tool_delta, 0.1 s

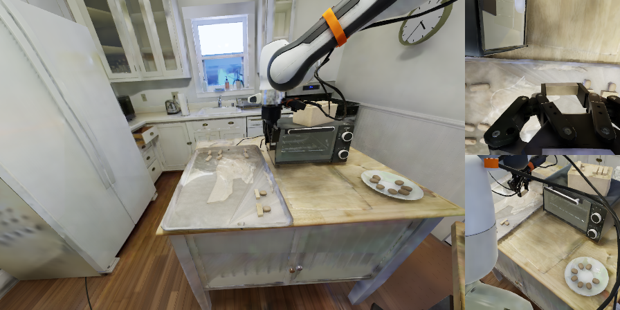R 141 257 554, 1 100 -1, 11 -1 -99, 50. Camera 428, -3 47 88, 100 7 0

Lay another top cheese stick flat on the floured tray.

R470507538501499505460
